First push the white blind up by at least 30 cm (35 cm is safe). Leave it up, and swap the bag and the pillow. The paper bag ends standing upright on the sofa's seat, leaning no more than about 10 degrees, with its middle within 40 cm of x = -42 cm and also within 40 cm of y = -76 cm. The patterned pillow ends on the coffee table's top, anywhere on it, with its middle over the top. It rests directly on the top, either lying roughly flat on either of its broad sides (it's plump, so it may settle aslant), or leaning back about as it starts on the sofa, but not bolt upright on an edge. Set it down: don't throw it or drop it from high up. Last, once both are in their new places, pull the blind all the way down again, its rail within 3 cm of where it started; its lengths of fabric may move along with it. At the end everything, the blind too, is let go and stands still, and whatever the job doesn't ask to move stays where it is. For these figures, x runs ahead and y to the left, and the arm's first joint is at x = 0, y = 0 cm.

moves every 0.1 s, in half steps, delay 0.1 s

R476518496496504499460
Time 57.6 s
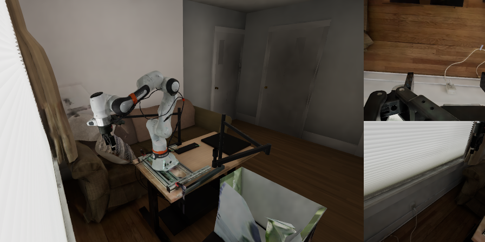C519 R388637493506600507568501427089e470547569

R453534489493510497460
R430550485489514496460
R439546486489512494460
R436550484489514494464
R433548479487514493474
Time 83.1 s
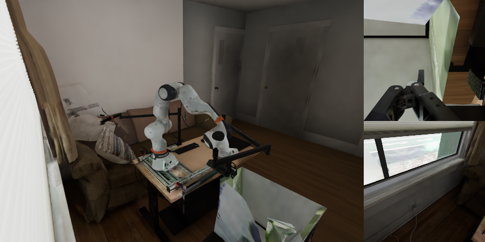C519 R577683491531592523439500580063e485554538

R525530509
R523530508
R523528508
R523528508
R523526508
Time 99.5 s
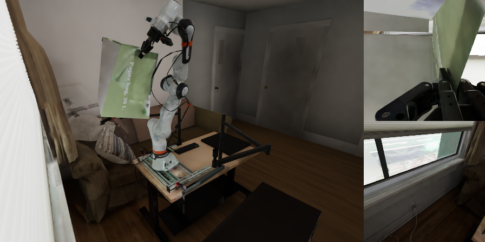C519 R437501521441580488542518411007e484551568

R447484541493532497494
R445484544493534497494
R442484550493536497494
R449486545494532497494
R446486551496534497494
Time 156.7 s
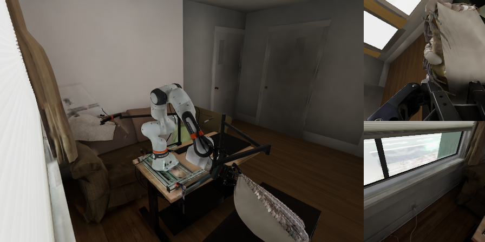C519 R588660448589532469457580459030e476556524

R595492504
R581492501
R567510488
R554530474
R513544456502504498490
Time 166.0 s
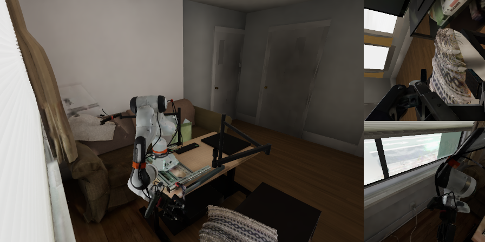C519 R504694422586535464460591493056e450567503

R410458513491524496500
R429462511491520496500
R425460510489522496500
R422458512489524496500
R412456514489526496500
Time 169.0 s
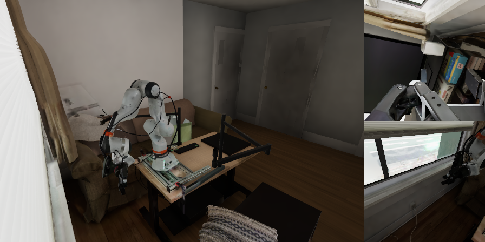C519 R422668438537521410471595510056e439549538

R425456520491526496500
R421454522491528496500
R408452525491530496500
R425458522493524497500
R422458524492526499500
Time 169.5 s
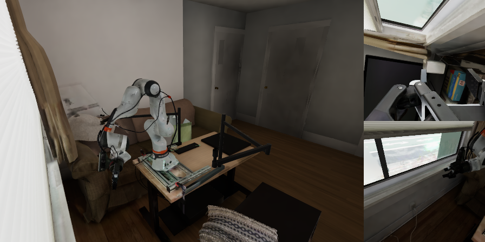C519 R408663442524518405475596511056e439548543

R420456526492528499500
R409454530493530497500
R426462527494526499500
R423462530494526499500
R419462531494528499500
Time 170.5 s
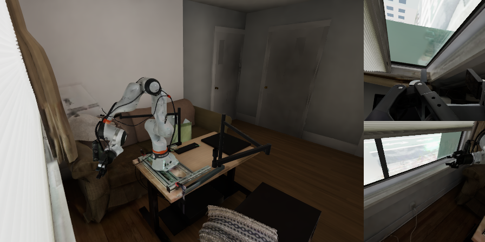C519 R383652450499511401481598511056e442546552

R425464533496526497500
R423462532496526499500
R416460535494526499500
R403456539494530499500
R419464531496524499500
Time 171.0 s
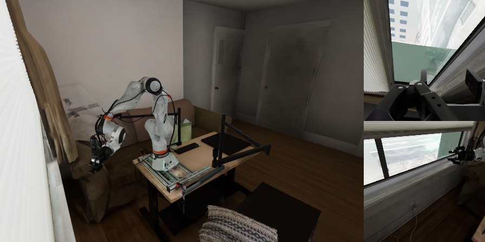C519 R370647456485509402485598511056e443546556

R416462533496526499500
R414460535496528499500
R403456541494530497500
R422462534496524499500
R420462538496526499500e501500525
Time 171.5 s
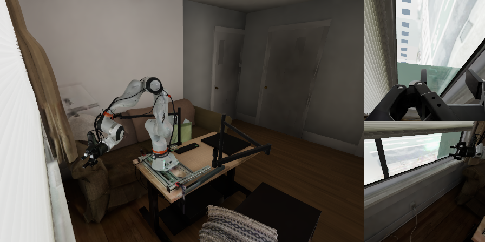C519 R357641462472507404488599511056e445546559

R415460541494528499500
R406456543494530497500
R427464531496524499500
R425462533496524497500
R422462536496524497500
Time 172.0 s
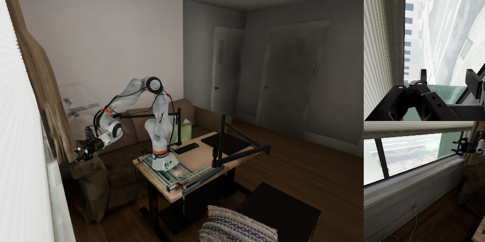C519 R344635470458504410491599509056e445546562

R411458542494528497500
R426464535496524499500
R423464538496524499500
R420462544496526497500
R409456552494530497500
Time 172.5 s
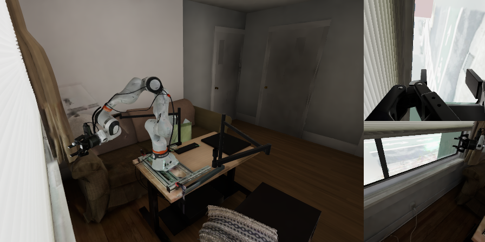C519 R334630475448503415494600507056e445546563

R425464543496524499500
R424462545496524499500
R422464548496526497500
R410460554496530497500
R426466545496524497500
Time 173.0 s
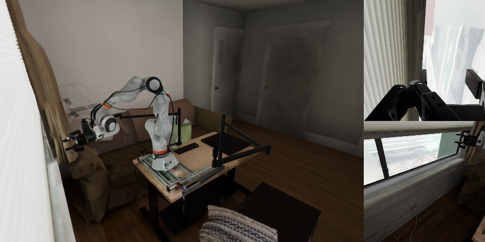C519 R322624482436501423497600504056e445546563

R424466545496524497500
R419466550496526497500
R412464555496528497500
R424474545498524498500
R423482528500520498500
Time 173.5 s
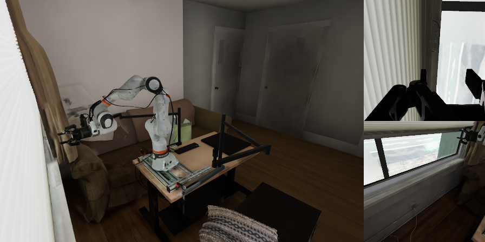C519 R311617490427500432499600501056e445546563

R424490512500516498500
R430494505500514498500
R434500496502512498500
R441506489502508498500
R448506486504506499500
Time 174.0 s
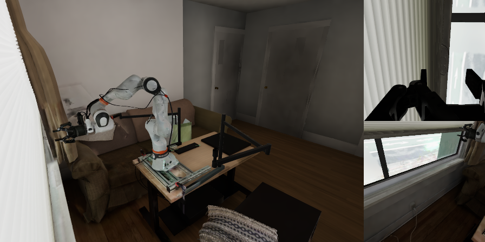C519 R302614492422499437499600499056e442546560

R458506486504506499500
R462504487504506499500
R464504487
R464504485
R464504485
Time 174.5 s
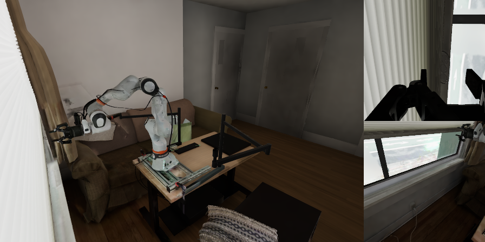C519 R298614490422499438500600500056e439547556

R464504485
R470504488
R473504491
R479504494
R480502496
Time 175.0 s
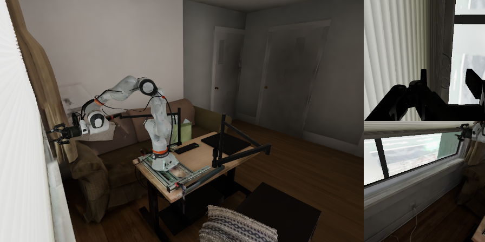C519 R296615489422500438500600500056e437547554

R482502497
R482502497
R485502495
R488502498
R492502500
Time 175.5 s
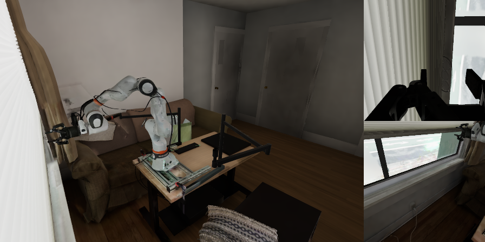C519 R294615488421500439501600500056e436547553

R495500503
R499500506
R501498504
R503498505
R504498501
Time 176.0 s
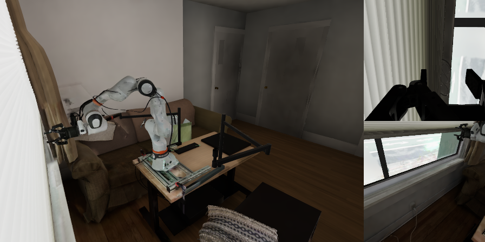C519 R293615488420501439500600501056e436548552

R504498501
R504498501
R504498501
R504498501
R504498501
R504498501498498500460
R504498501498498500460
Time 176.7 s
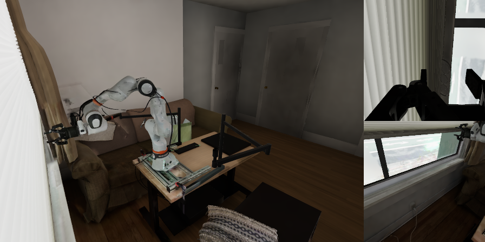C519 R293615488420501440500600501055e436548552

R504498501498498500460
R504498501498498500460
R504498501498498500467
R504498501498498500477
R504500499498498500486
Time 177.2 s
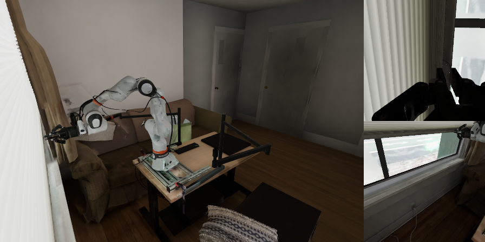C519 R293615488420501440500600501012e436548552

R504502499500498500492
R504506499500498500493
R504508499500498500494
R502508498500498500495
R502508498
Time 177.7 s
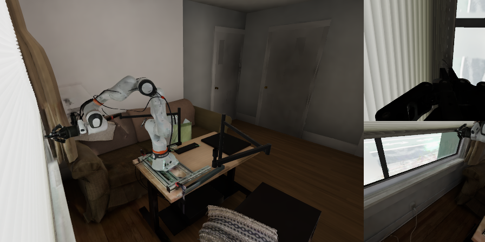C519 R293614489420500439499600500006e436547553

R502508498
R502508498
R500508498
R500508498
R501508496
R500508498
R500508498
R500510498
R501512496
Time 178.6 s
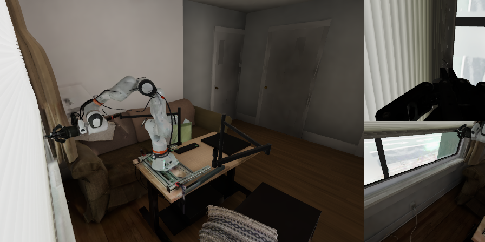C519 R293614489421499439499600500006e436548553

R501522496
R499534496
R499560496
R497582495
R497600495
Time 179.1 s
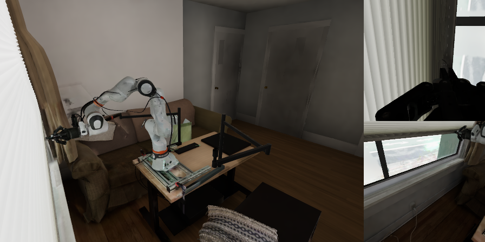C519 R294620489421499438499600500006e434548550

R495610493
R493612493
R493612493
R493612493
R493610493
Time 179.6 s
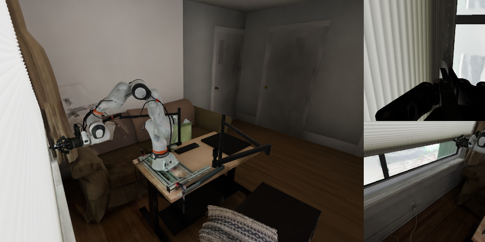C519 R294638490422500438500600500006e426552542

R491610492
R491610492
R491610492
R489612492
R490614490
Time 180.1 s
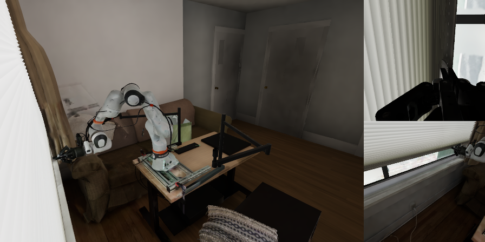C519 R295656490422500438500600500006e416560533

R488614490e430564462
R486614487e428568472
R482612486
R483612484
R481612484
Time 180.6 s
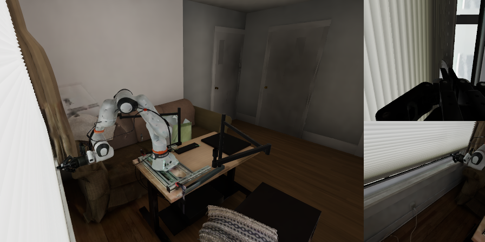C519 R296675491422500438500600500006e405570528

R481614484e426580494
R481608484e425576508
R481580484
R481568484
R481558484e455544524
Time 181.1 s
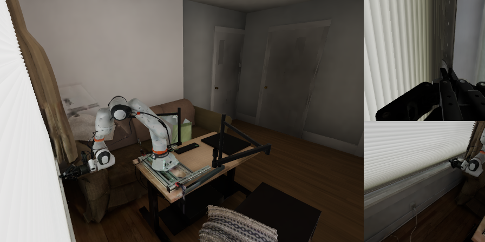C519 R296690491421500438501600500006e396579527

R480554486e455540532
R482546486
R484544489
R484538489
R484536489e469530535
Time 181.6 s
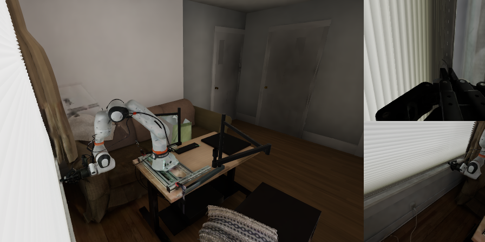C519 R296697490421500438500600500005e390584532

R484536489e467528545
R486534489
R486536489
R486532489
R484526489e481522527
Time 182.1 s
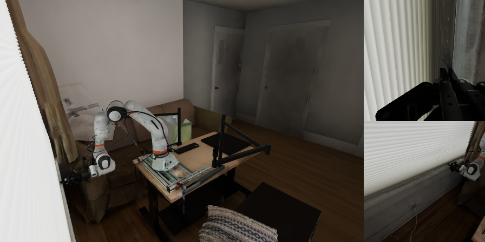C519 R296701490421499438500600499005e387587537

R486522489e483518525
R486518489
R486518489
R486518489
R487518491505502497495
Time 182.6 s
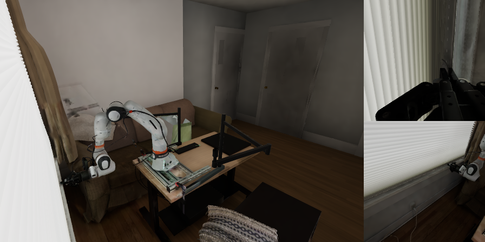C519 R295701490421498438499600499005e385588540

R491514494
R494512497
R496512497
R496512499
R496512499
R496512499
R498512500
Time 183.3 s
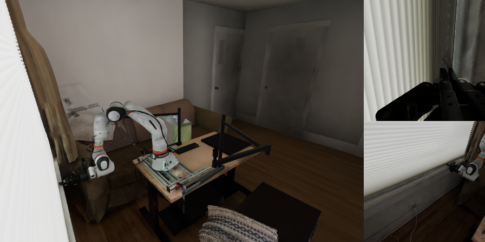C519 R294702489421499438499600499005e385589540

R500512500
R500512502
R500512502
R500512502
R500512502504502499518
R500512502504502499518
R500510502504502499516
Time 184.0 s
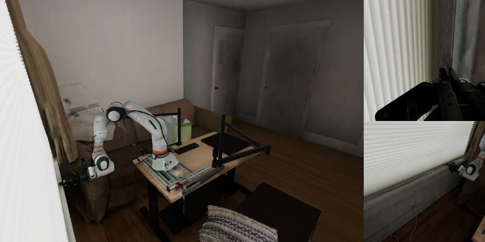C519 R294703489421500438500600500011e385589540

R491496504502502502507
R492504509
R492504509
R492504509
R492504509
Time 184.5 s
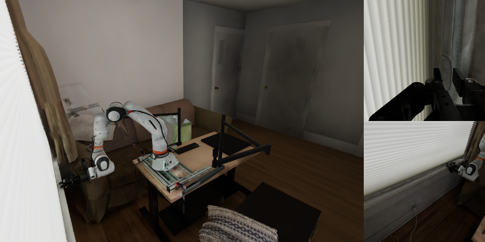C519 R294703488421500438500600500022e385589540

R492504509
R492504509
R492504509
R498502512
R503500517
R514498525
R523496531e499486538
R542488547e504474552
R559482562
R567458574
R565422573499506504500
R555372563497504507500e566392551
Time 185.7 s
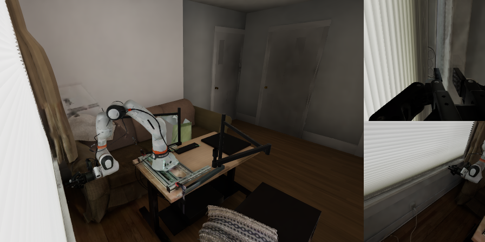C519 R303707494422505438504600502023e385587546

R548340558496504509500e588372549
R532358547496504511500
R519388538498506510500
R509424528499504508500
R503446519499504506500
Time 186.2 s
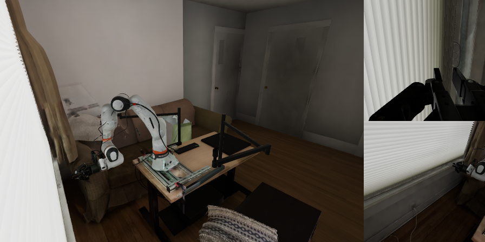C519 R311693499422503438503600501023e392575552

R494454519499504506500
R490456519499504508500
R490458519499504508500
R493468515499504506500
R498480510
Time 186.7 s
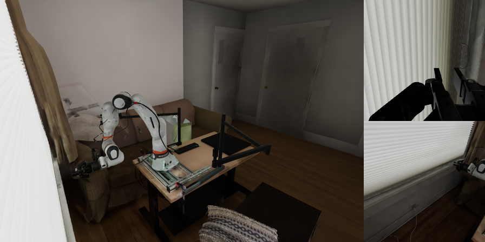C519 R310689501421502438501600501023e394572552

R501492504
hold
hold
R498504500
R496504501
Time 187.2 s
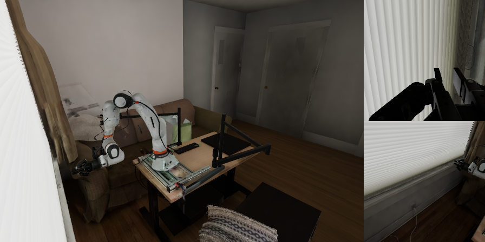C519 R311686502421501439500600501023e396570553

R496506499
R496506499
R498506500
R498506498
R498506498
R498504498
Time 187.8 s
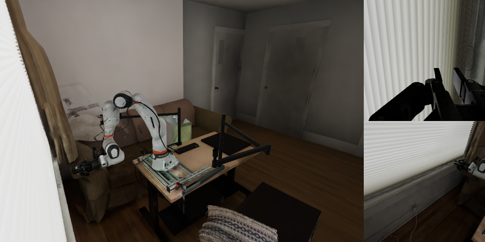C519 R311686502420500439500600501023e396571553

R496504497
R496502497
R496500499
R496500499
R496500499
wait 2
